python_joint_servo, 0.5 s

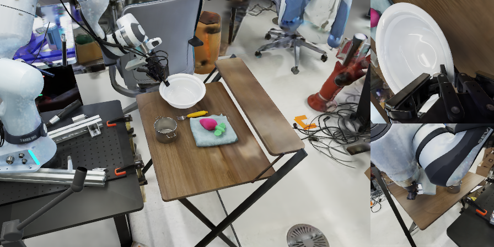R joints 55 39 -18 -113 -46 147 36, 542 304 96, 42 -37 -83, -58 59 -56, 12. Camera 326 -897 984, 18 71 -68, 97 -25 0
arm.servo_j([0.956, 0.679, -0.322, -1.968, -0.810, 2.559, 0.626])
arm.gripper.move(0.012)

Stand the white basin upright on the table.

arm.servo_j([0.963, 0.637, -0.321, -2.005, -0.817, 2.520, 0.608])
arm.gripper.move(0.000)
